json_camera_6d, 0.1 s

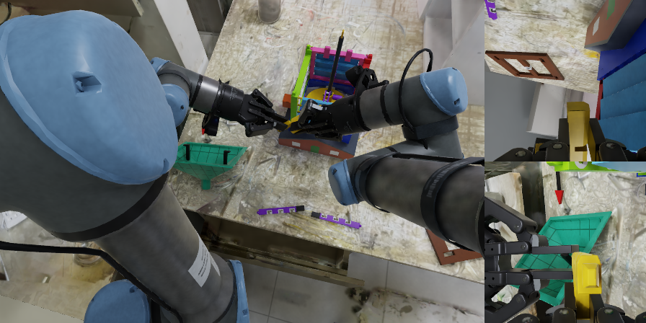R 127 -77 728, -65 11 75, 70 47 54, 11. L 94 -92 760, 91 30 30, 10 -83 54, 15. Camera 885, -13 -40 -91
{"right": {"position": [0.127, -0.077, 0.728], "rotation": [0.295, -0.877, 0.379, 0.702, 0.468, 0.538], "gripper": 0.011}, "left": {"position": [0.094, -0.092, 0.760], "rotation": [-0.411, 0.465, 0.784, 0.097, -0.833, 0.544], "gripper": 0.015}}

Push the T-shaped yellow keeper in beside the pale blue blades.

{"right": {"position": [0.127, -0.077, 0.728], "rotation": [0.295, -0.877, 0.379, 0.702, 0.468, 0.538], "gripper": 0.000}, "left": {"position": [0.094, -0.092, 0.760], "rotation": [-0.411, 0.464, 0.785, 0.098, -0.833, 0.544], "gripper": 0.003}}
